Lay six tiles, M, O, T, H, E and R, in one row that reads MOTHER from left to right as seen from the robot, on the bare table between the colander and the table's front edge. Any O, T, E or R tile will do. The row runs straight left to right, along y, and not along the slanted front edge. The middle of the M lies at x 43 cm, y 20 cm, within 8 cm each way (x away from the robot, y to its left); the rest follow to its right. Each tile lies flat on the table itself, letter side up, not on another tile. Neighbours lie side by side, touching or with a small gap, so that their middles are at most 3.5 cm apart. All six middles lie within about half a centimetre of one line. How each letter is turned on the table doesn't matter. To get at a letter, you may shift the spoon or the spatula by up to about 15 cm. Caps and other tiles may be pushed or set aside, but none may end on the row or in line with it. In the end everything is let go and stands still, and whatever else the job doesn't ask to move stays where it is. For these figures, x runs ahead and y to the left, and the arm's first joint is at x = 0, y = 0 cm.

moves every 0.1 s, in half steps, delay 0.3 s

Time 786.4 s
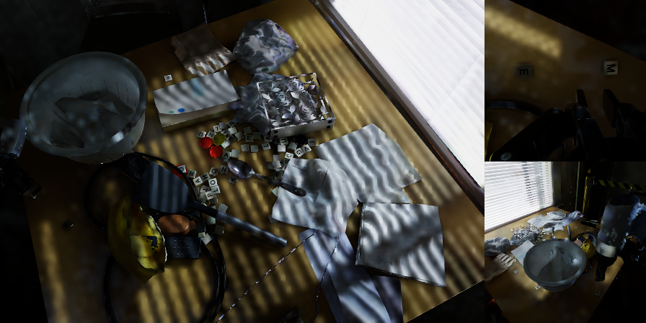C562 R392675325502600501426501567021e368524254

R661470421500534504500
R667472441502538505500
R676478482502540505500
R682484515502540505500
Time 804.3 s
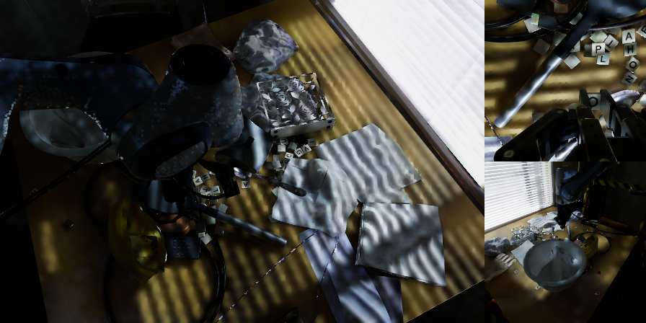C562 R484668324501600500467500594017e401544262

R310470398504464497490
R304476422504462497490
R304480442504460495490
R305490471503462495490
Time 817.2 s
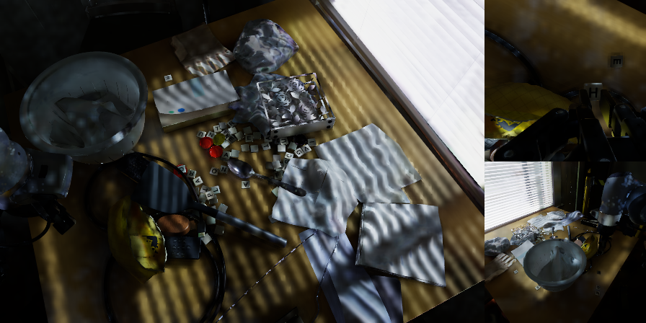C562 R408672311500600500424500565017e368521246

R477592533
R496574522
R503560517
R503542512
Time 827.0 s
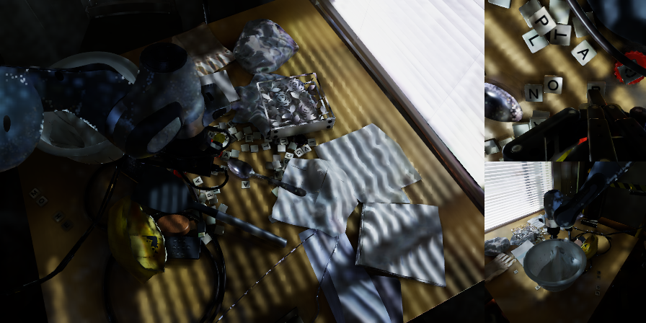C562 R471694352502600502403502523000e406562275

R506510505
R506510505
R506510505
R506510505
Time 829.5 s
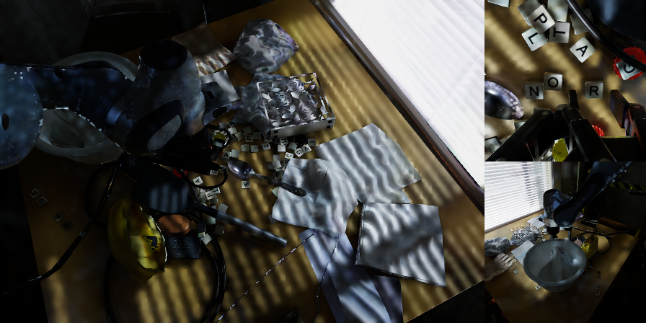C562 R472693352502600502403502525039e406562275

R495502496
R497500496
hold
hold
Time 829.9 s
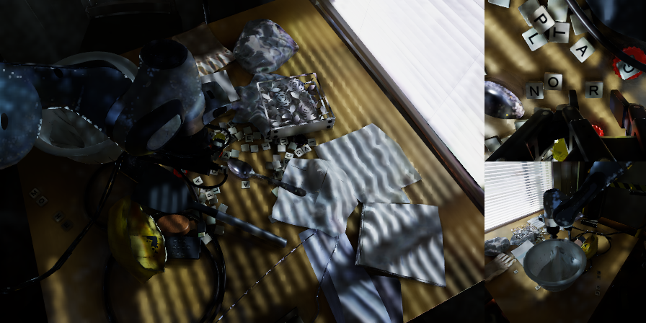C562 R471693352502600502403501525039e406562275

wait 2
R501502498499496502500
R502506496499494502500
R502510496499494502500
R502512496499494502500
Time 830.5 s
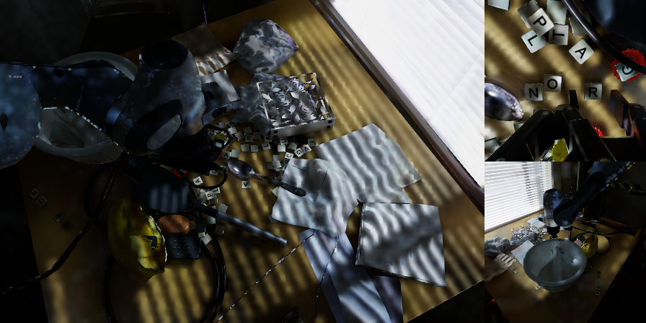C562 R471693351501600501403501525039e406562275

R501514498499494502500
R502514501502494501500
R504514502502494501500
R505512504
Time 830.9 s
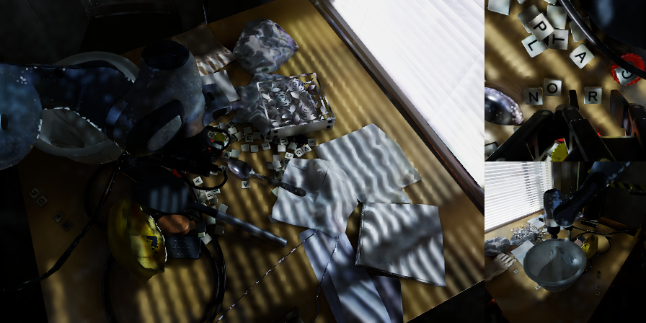C562 R471693350500600500403500525039e406562275

R504512506
R504510506
R504510506
R504510506
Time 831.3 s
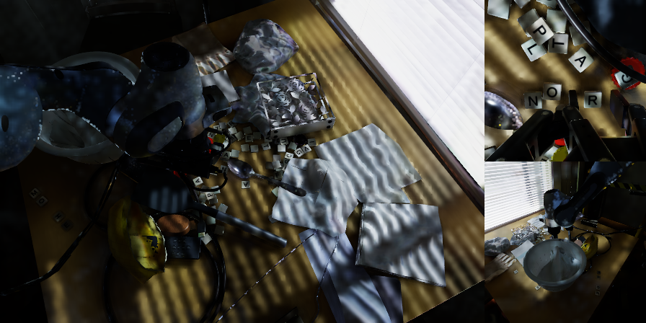C562 R471693350500600500403500525039e406562275

R503510508
R505508509
R505506509
R506504510
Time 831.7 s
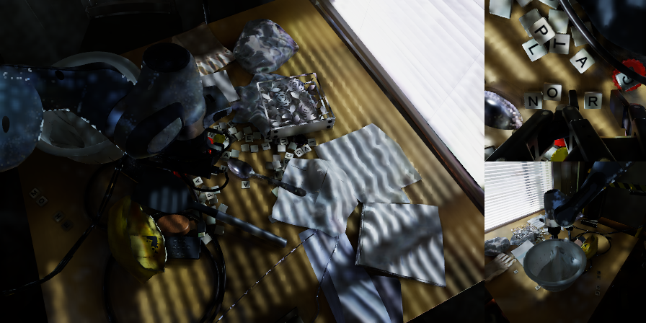C562 R470694349500600500403500523039e407562275

R507502508
R506500505
R505500504
hold
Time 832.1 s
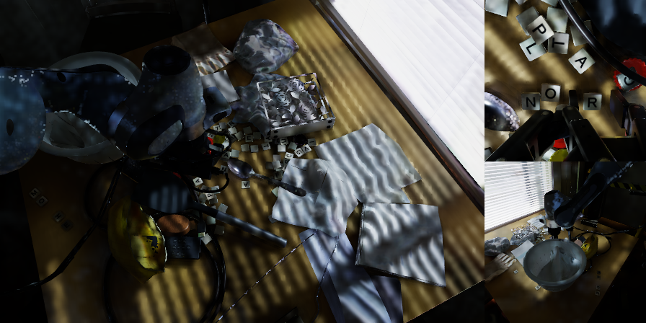C562 R470695350500600500403499522039e407562275

hold
hold
hold
R501500498500500500462
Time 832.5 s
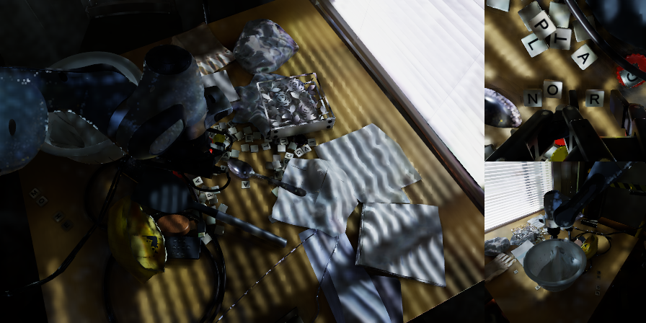C562 R471695351500600501403500522039e407563275

R501500498498500499462
R499500497498500499465
R497502496498500499475
R497502496497500501483
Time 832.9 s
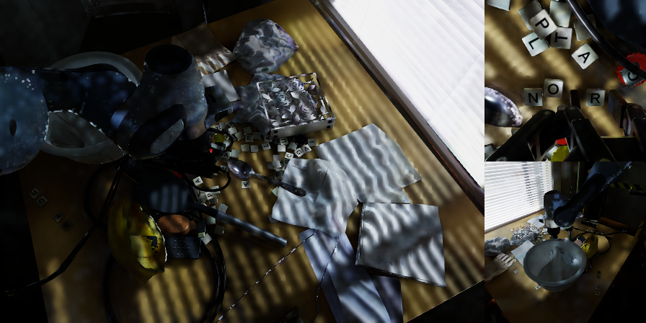C562 R471695351500600501403500522026e407563275

R497502496497500501483
R497502496497500501483
R497502496
R497502496
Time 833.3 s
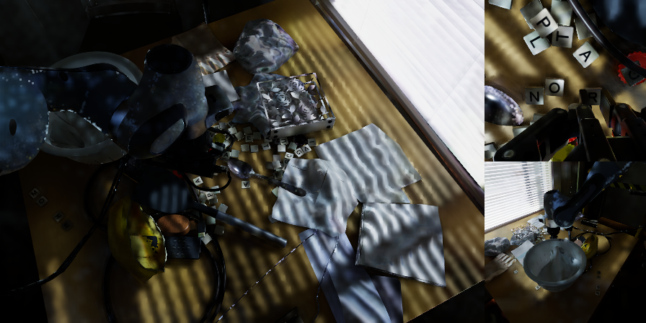C562 R471694351500600501403500522017e407563275

R497502496
R497502496
R497482496
R500464496
R505420480
R511376468
R504338428501504498490
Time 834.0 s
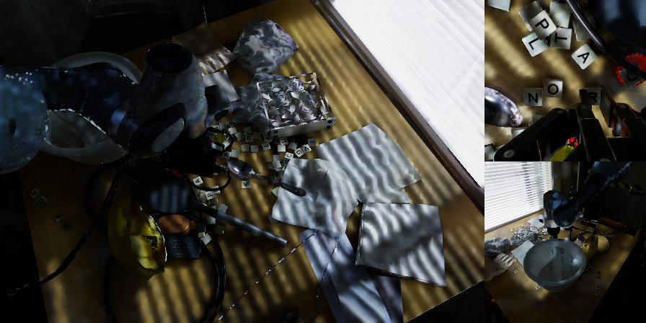C562 R471694350499600500403499522017e407562274

R490320388503506499490
R453344350503512499490
R420374327504518502490
R382414322504524502490
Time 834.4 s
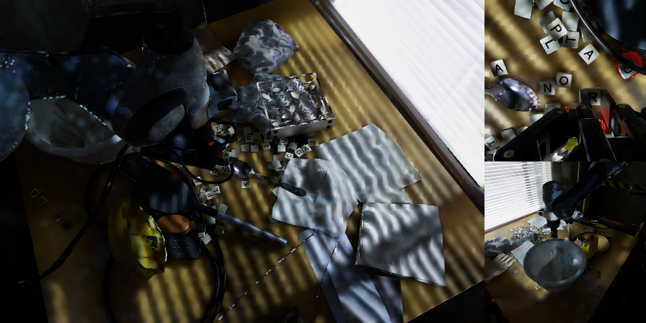C562 R475679346501600499403501524017e404553269

R361440325504528500490
R345460335505534498490
R336470344506540496490
R326478364505542494490
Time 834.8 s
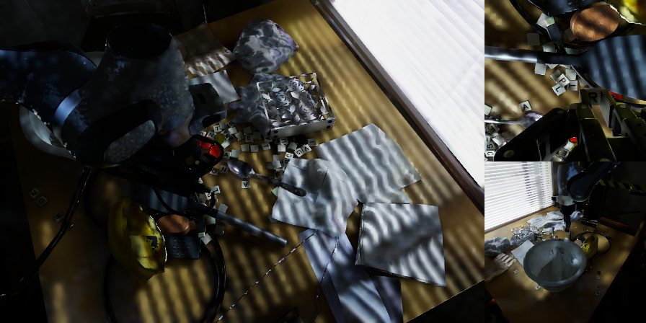C562 R466665324498600498405499533017e393536257

R318484380506542492490
R311504418506538492490
R304520451506536492490
R317550495506530492490
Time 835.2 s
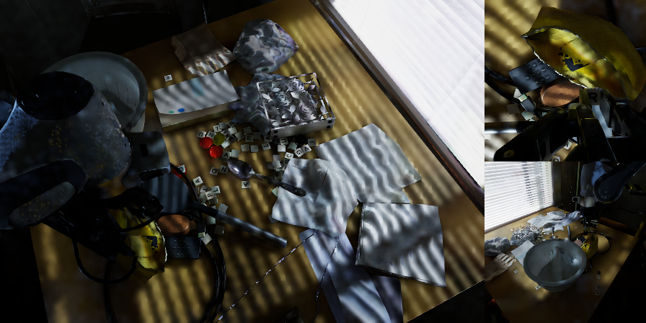C562 R444665305497600498412498548017e379524247

R337572525506524492490
R385586539506518492490
R428596543505512494490
R470592534504508495490
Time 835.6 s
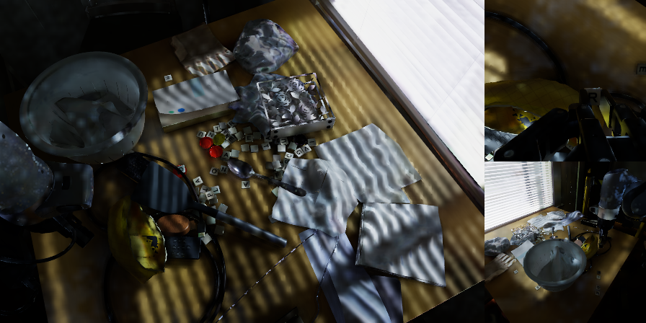C562 R416672302498600498420499560017e370521244

R492584525505508498490
R506566519505506498490
R511550519505506498490
R510532516504504497490
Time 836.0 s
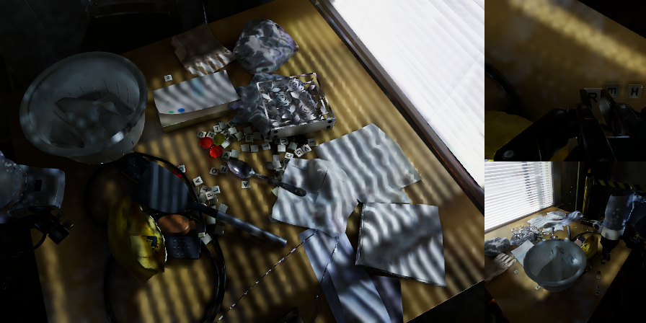C562 R406684306500600499421501562017e375524251

R506522514504504495490
R505508513504504495490
R504500511504504495490
R505496509506504496490
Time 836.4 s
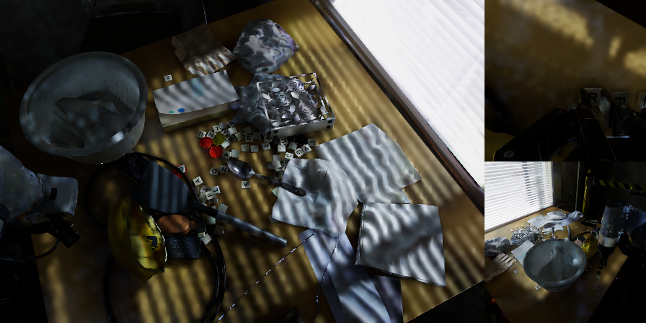C562 R406693308499600498422500562017e382529258

R505492509506504496490
R505492507506504496490
R504492506506504496490
R503494504
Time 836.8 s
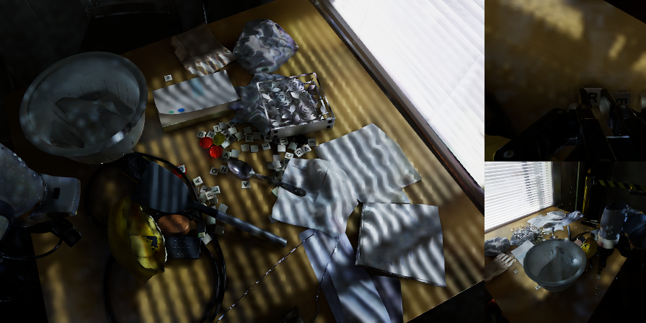C562 R406694308499600498422500563017e382531260

R501494498
R497496496
R496496494
R496496494
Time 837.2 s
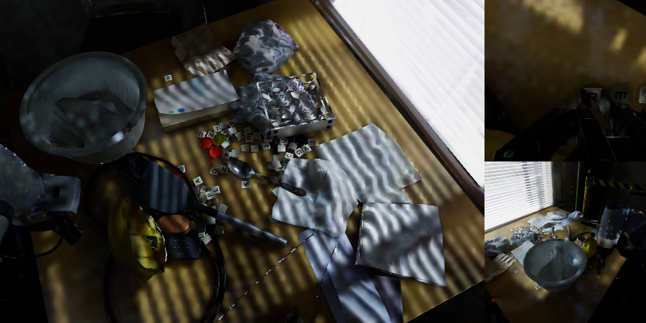C562 R407693310500600501423500564017e382531260

R498496495
R499496497
R501494498
R503494499
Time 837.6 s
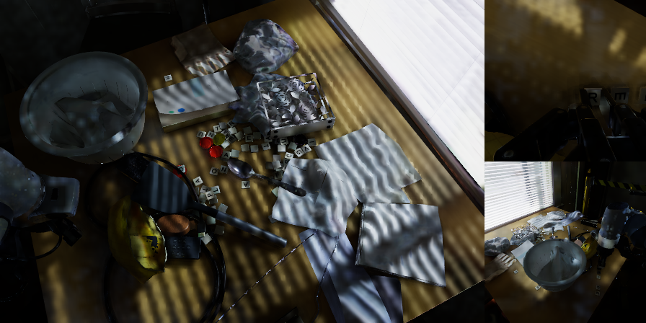C562 R407694309500600501423499564017e382531260

R503494499
R501496498
hold
hold
hold
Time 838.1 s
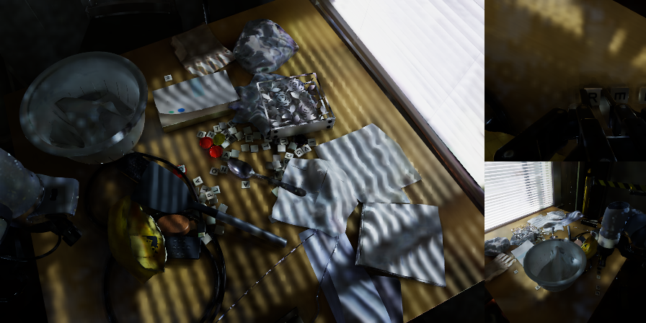C562 R407693309500600501423500564017e382530260

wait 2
R502504501
R503508504
R503508504498498499514
R503510504498498499507
R500508504497500501507
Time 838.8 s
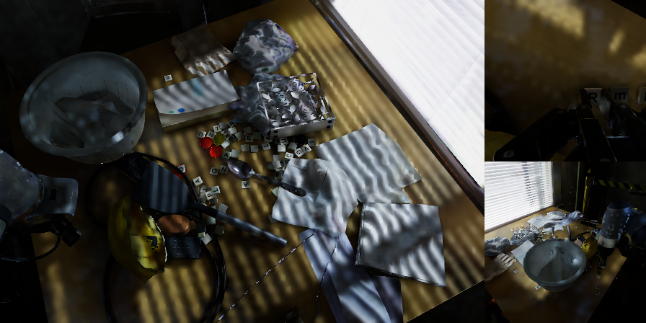C562 R407693309501600501423500564017e382530259

R499508506
R497488505
R496470505
R499430493
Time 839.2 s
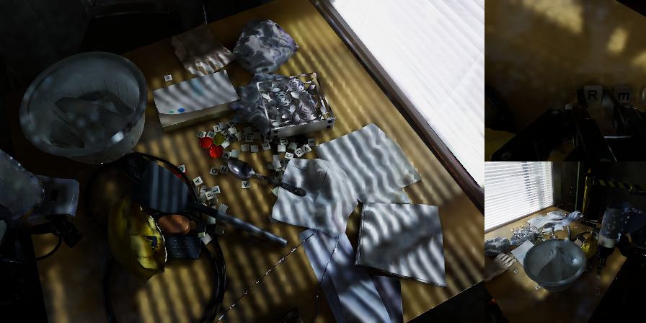C562 R408693308501600501423500564024e382530259

R505394480
R542372451500496500500
R572366426501490498500
R614386427501482498476
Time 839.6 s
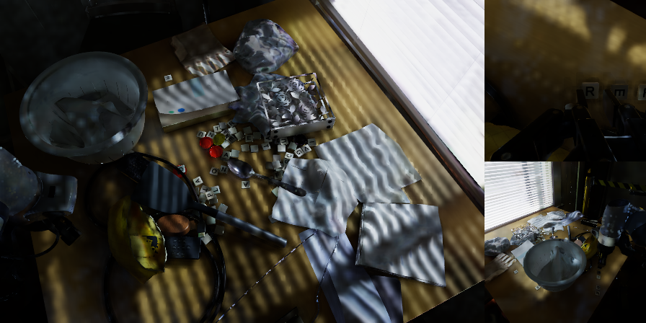C562 R408688309500600500424500565024e378527254

R641412440502476501476
R656442485501472503479
R666466530502468505489
R663488582502466505500
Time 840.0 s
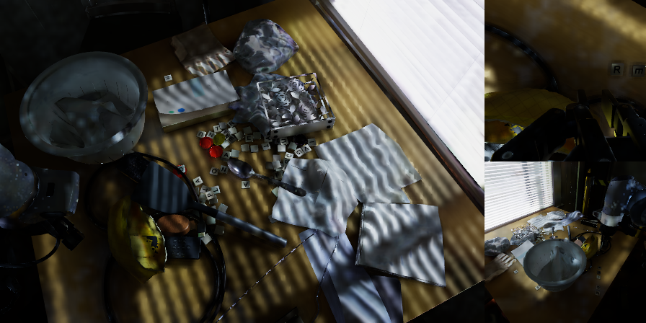C562 R423670299503600500420503560011e370521243

R659510616501464507500
R651534641501464507500
R648550653498466508500
R638576654498470508500
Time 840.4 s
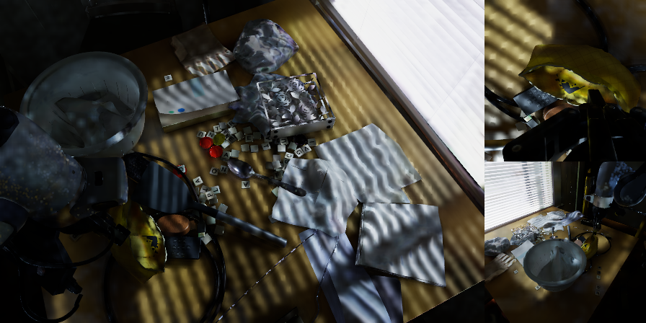C562 R446661303505600501413503549000e376523243

R628594656499474506500
R602616632499480506500
R581632608499484506500
R555628574499488506500
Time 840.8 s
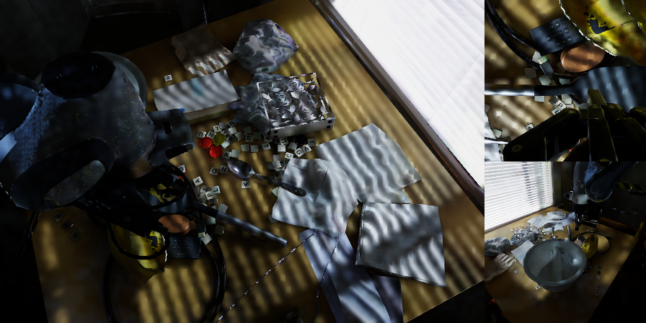C562 R464664319504600501408503538000e390531252

R540616551500492504500
R528592534500492504500
R520572528502494501500
R517556524502494501500
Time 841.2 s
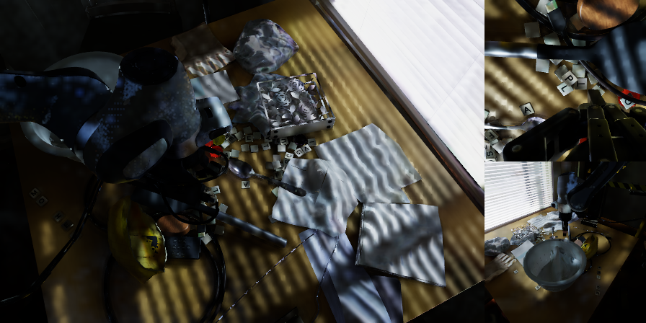C562 R474681333502600501406501534000e403546263

R512546521503494499500
R510536520503494499500
R509530518503494499500
R509526518503494499500
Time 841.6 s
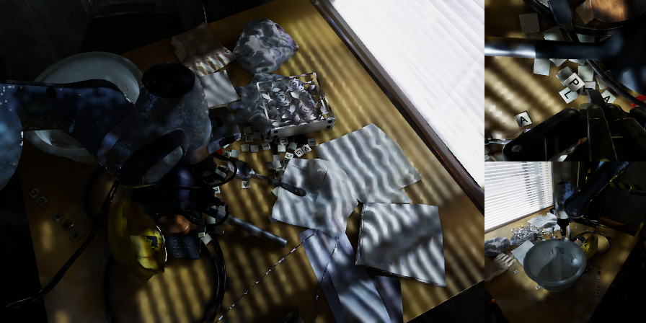C562 R475687334501600501406500534000e407552265

R510524516503494499500
R510524516503494499500
R508526515503494499500
R506524514
R504518511
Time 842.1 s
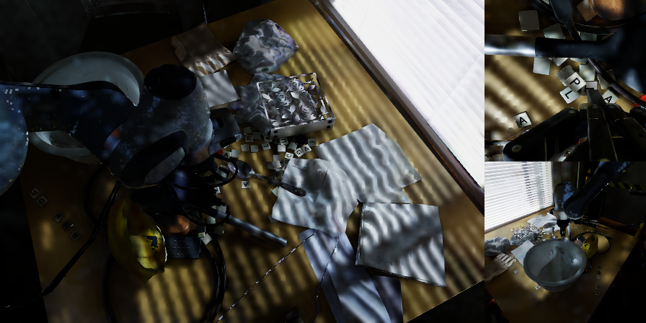C562 R476688334501600501406501533000e408554266

R503508508
R502500505
R499496502
R498494499
